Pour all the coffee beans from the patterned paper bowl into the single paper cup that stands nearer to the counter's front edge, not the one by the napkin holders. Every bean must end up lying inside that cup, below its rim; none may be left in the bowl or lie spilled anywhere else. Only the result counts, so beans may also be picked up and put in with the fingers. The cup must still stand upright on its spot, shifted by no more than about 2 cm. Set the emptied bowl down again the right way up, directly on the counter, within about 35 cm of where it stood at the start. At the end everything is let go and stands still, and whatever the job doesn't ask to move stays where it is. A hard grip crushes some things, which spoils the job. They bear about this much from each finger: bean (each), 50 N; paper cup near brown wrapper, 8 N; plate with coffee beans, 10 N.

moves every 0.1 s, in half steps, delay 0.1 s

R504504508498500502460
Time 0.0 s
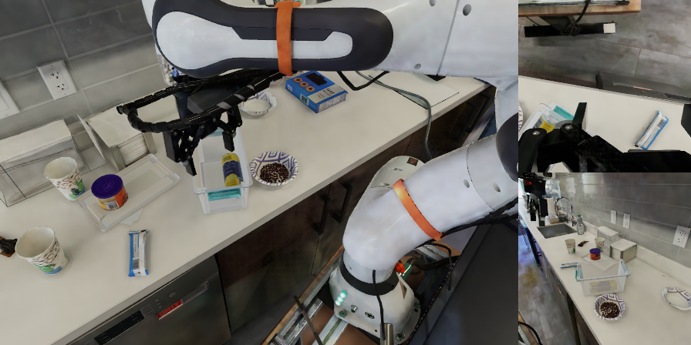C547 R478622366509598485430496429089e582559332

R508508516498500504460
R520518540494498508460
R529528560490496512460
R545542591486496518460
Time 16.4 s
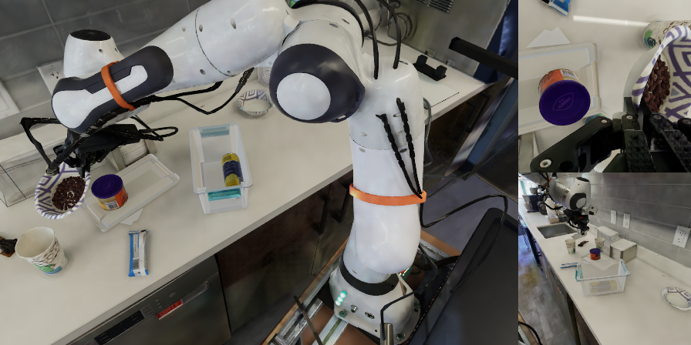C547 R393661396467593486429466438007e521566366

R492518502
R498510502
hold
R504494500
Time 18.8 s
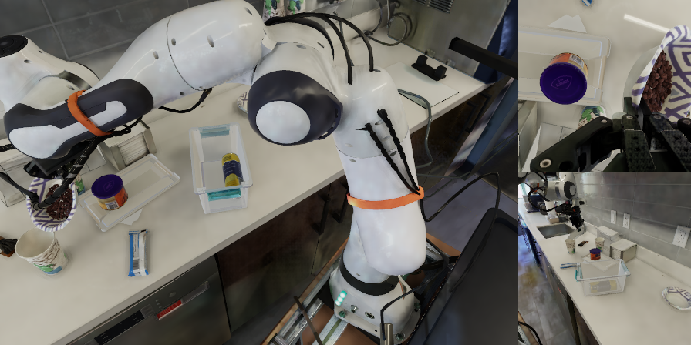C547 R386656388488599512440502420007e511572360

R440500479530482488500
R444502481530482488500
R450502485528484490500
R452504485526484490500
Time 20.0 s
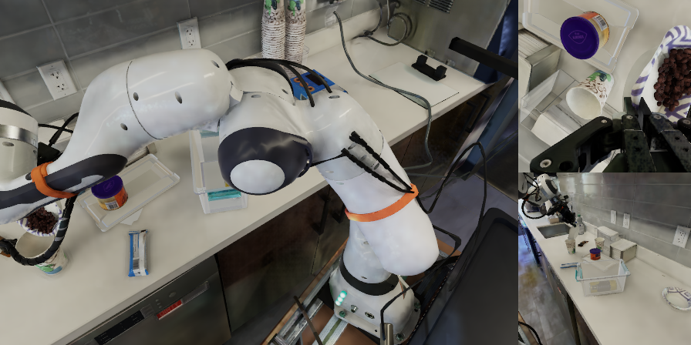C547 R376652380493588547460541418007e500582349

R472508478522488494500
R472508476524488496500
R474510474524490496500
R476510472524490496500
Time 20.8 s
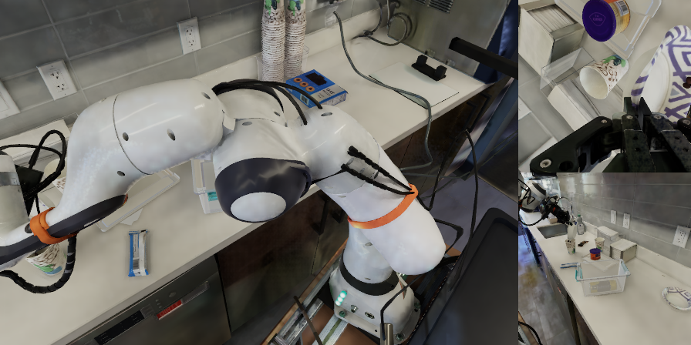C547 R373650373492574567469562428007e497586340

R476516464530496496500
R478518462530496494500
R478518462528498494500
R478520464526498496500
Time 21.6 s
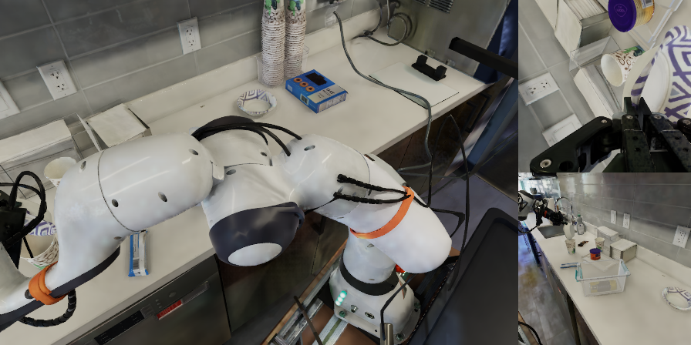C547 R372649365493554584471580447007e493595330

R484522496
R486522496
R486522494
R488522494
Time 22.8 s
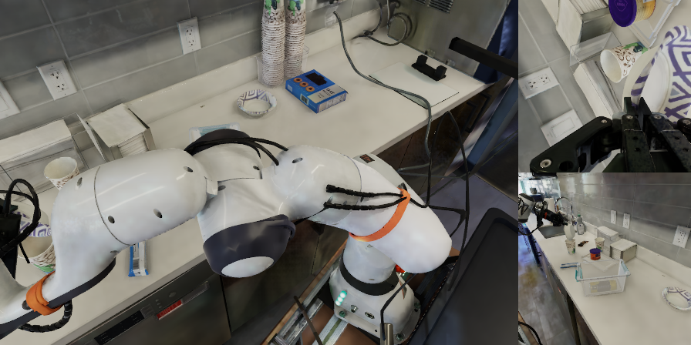C547 R369651364492552585473581448007e491600329

R504504496
R504504496
R504502498
hold
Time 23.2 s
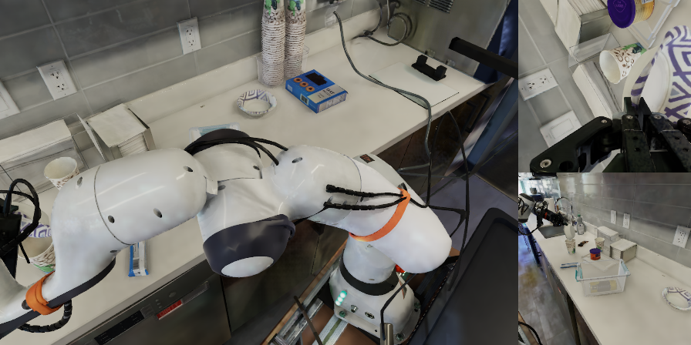C547 R369651364493553585473581448007e491600330

hold
R504490500
R506478502496500500500
R520458516484502502500
R534442530474502504500
R563448557454504507500
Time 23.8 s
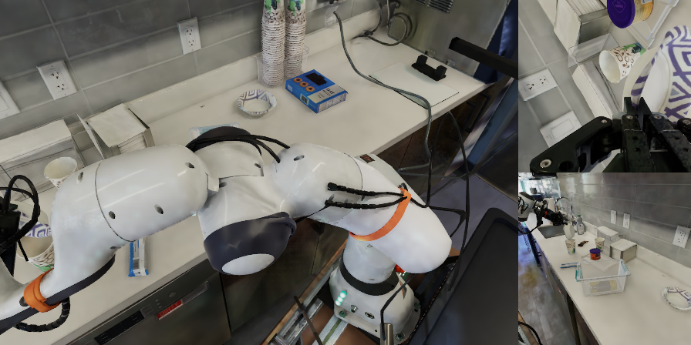C547 R370648365493556582472578444007e493595332

R587460575438504509500
R615482587424504513500
R637500592418504515500
R655516586418504515500
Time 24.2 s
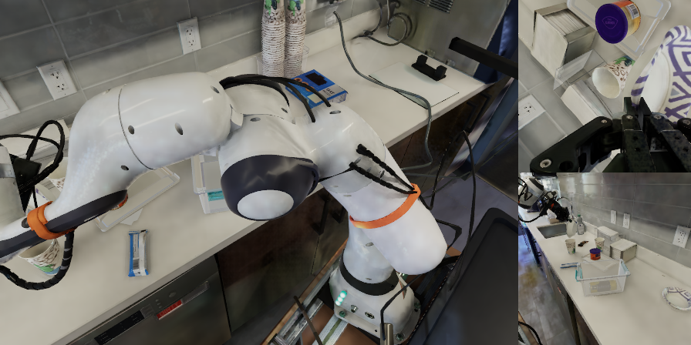C547 R380643379493580559465553423007e505579344

R667526578418506515500
R673534566420506517500
R673534560424506519500
R675532558428506519500
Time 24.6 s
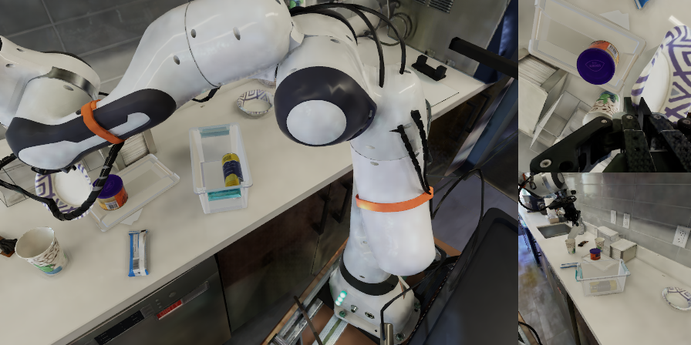C547 R401646392489597520459514410007e525563356

R675530556430506519500
R677526558434506521500
R677524562436508521500
R681524564440510519500
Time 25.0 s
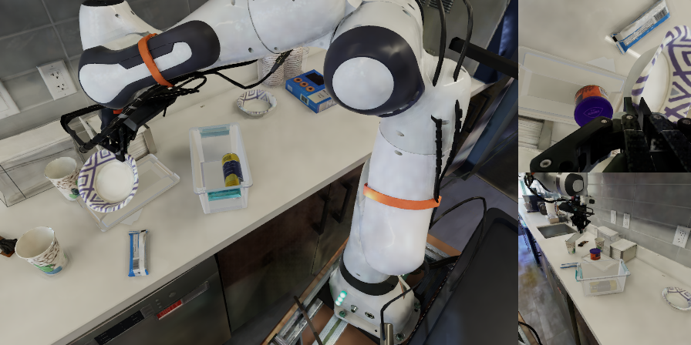C547 R422649400482598487457481412007e540557361

R685522562442510517500
R685518564448512515500
R683514564452512515500
R679510568458514514500
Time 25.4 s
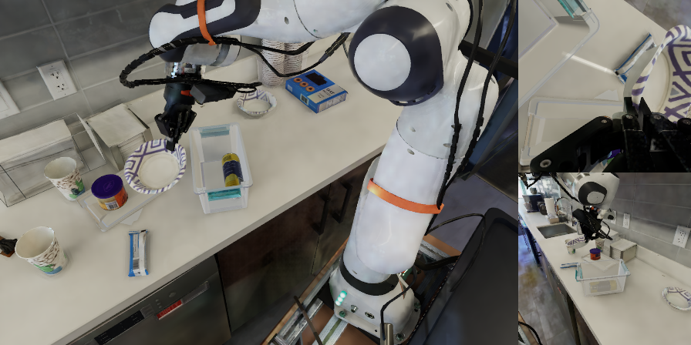C547 R452653413472586458456450426007e553556364

R675508572464516514500
R671508578472518510500
R667508582478518508500
R665510588484520506500
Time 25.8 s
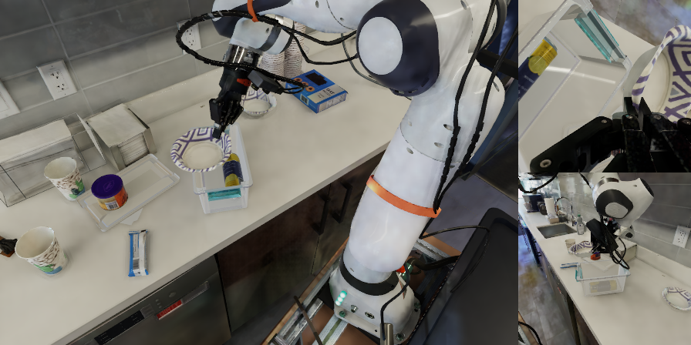C547 R479654426464577447455436438007e558555366

R663514594488520504500
R665528602492520500500
R665538608494520496500
R659566608496520492500
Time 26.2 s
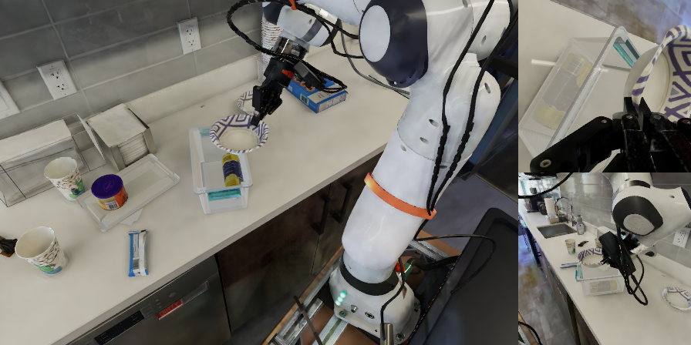C547 R502655439454572448452430446007e560556370

R651588606498520492500
R621630585496516492500
R595660567496514492500
R562684545496510490500
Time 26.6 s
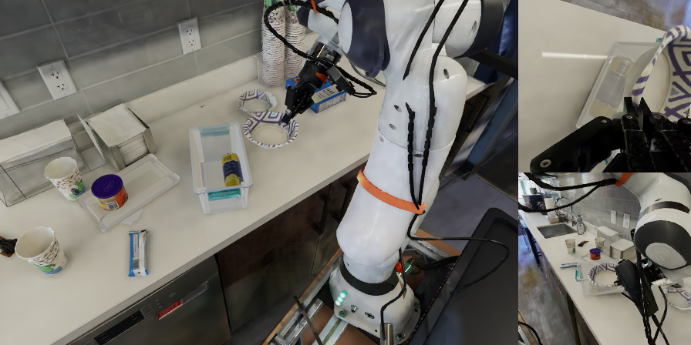C547 R520666449449572453448430451007e555559378

R540696530498508490500
R524678520498504490500
R518654512498504490500
R518614512500504492500
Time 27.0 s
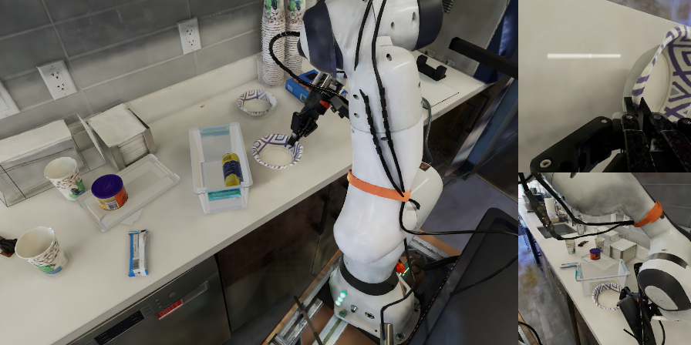C547 R524694451449571452446430454007e543568392

R518578516502504494500
R518550520502504494500
R518532522502504494500
R518522522504504494500
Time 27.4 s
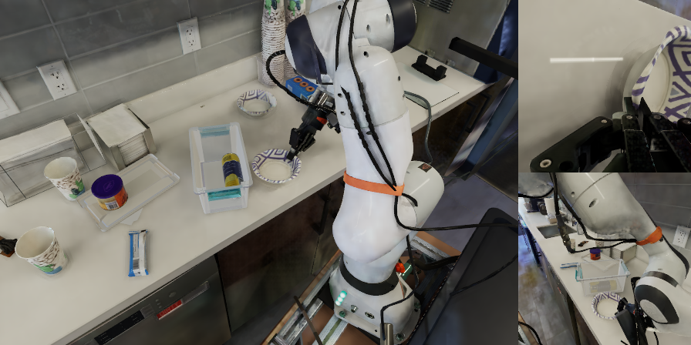C547 R524703451449571452445430454007e538573398

R518516520504504494500
R518514518502504494500
R518512516502504496500
R518512516502504496500
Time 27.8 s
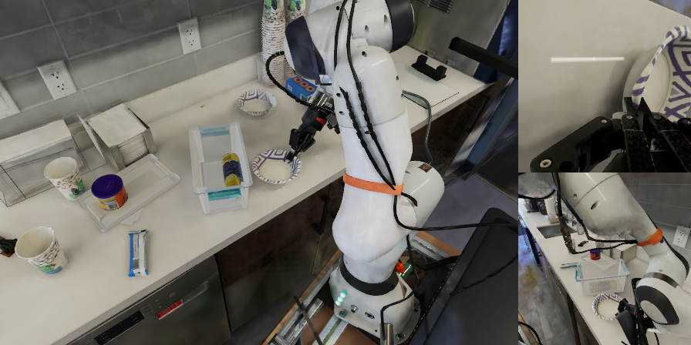C547 R524704451449571452445430454007e538573399

R518512516502504494500
R516512514502504496500
R510508508
R504504504
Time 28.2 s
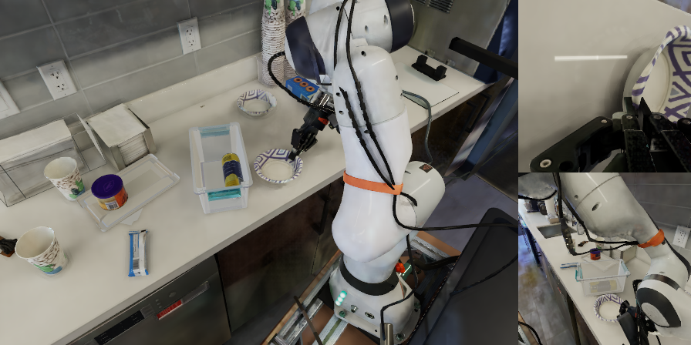C547 R526705453449573454444431454007e538574400

hold
hold
hold
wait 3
R500500498500500498511
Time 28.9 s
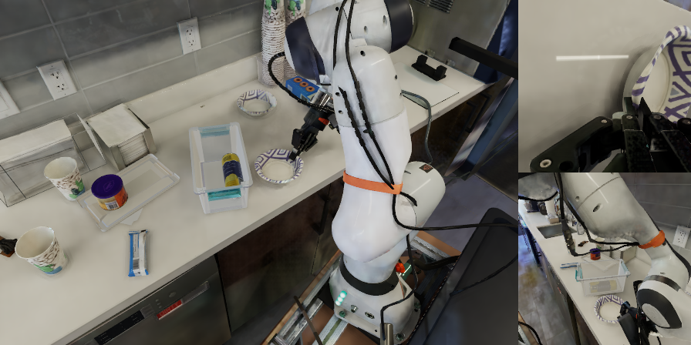C547 R526706453450573454443432454007e538574400

R500500498500500498511
R500498498500500498508
hold
hold
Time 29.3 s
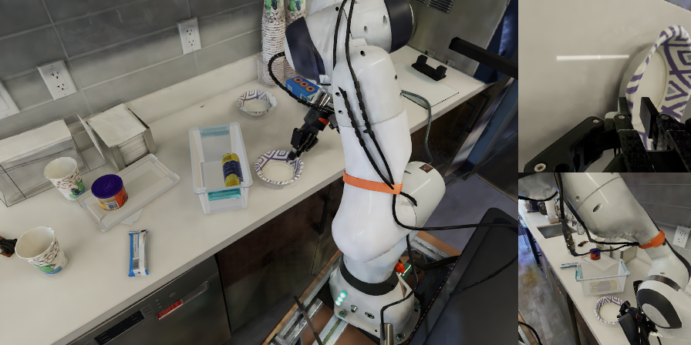C547 R526706453450573454443432454018e538574400

hold
hold
hold
hold
hold
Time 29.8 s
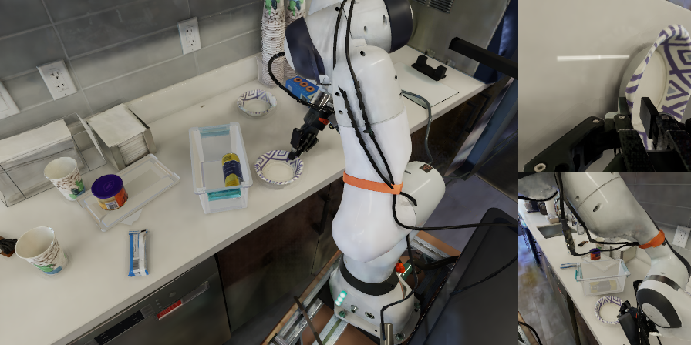C547 R526706453450573454443432454018e538574400

R506492500
R510486504
R522470514
R532454524
R542428534498500502540
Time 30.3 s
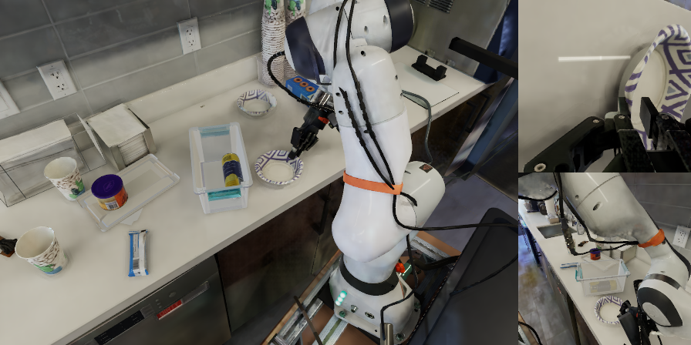C547 R527705454451574454442433453018e539574399

R548408539496500504540
R546392537496500504540
R544384532496500504540
R534392522496500504540
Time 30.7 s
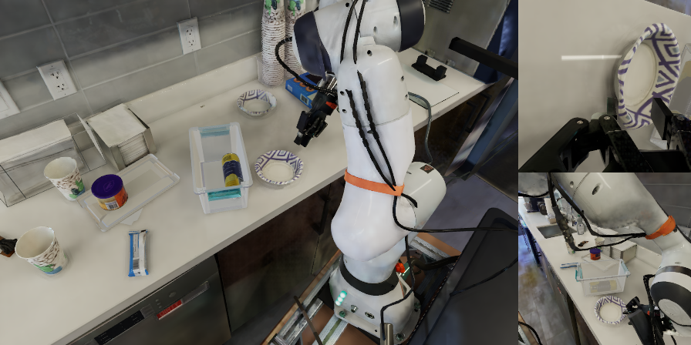C547 R532694460451575455442433453044e542571398

R524402514496500504540
R516426506496498504531
R512444500496498502521
R508466496494498502512
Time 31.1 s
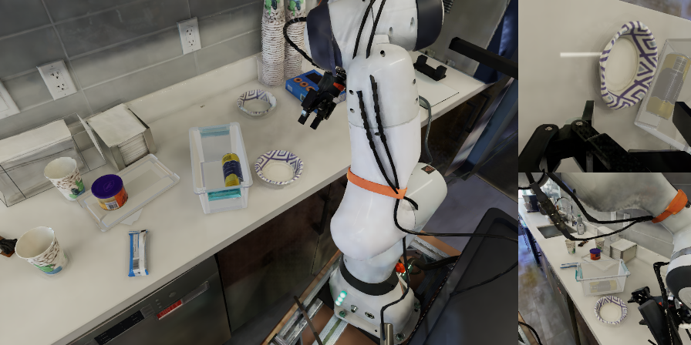C547 R536680464450575456442433453086e547568395

R508480494494498502500
R508488492494498502500
R508490492
R508490494
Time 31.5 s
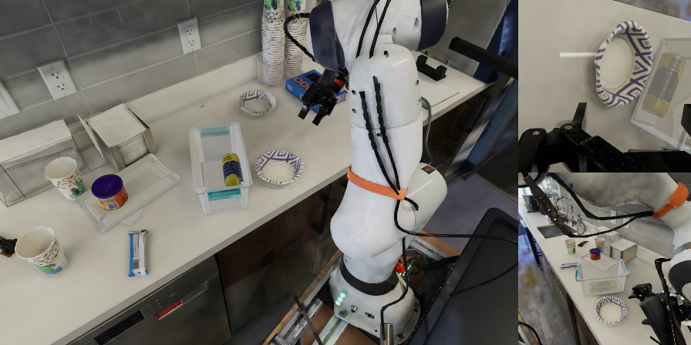C547 R536679464450574455442433453089e547567394

R508490494
R508492496
R506496500
hold
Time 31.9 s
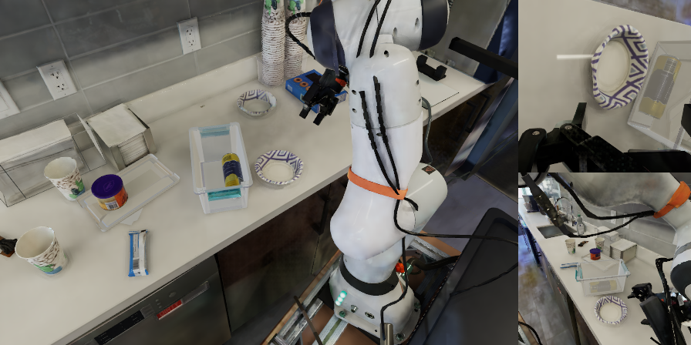C547 R536677463450573454443432454089e548567394

hold
R500504502
R500506502
R500506502
R500504500
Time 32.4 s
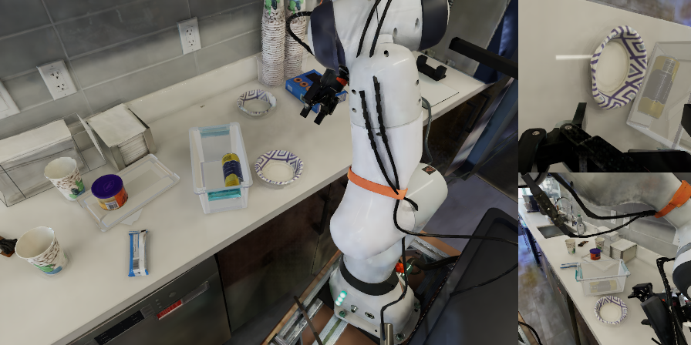C547 R537677463450573453443432454089e548568394

hold
hold
hold
hold
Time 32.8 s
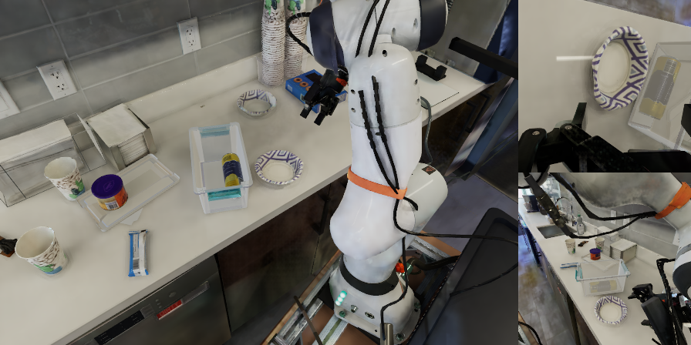C547 R537678463450573453443432455089e548568395

hold
hold
hold
hold
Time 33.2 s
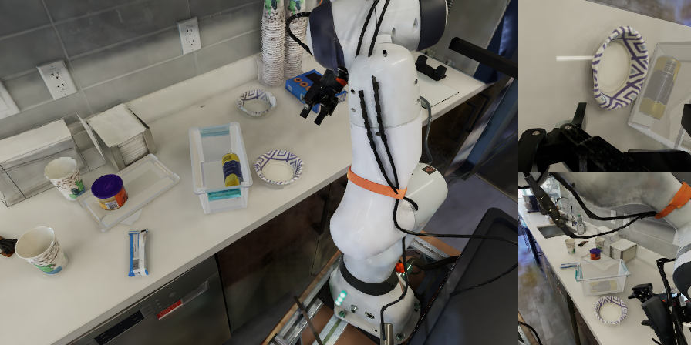C547 R537678463450573453443432455089e548568395

hold
hold
hold
hold
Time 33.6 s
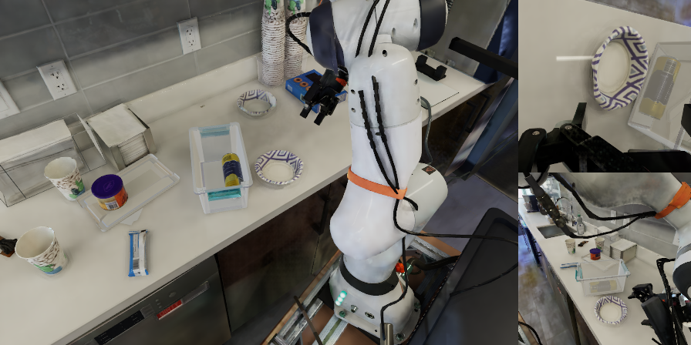C547 R537678463450573453443432455089e547568395

hold
hold
hold
hold
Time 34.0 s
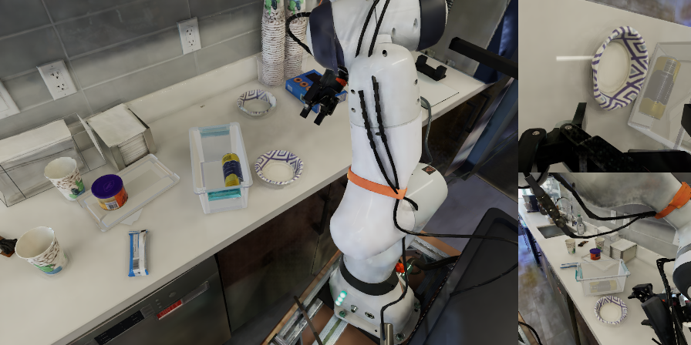C547 R537678463450573453443432454089e547568395

done
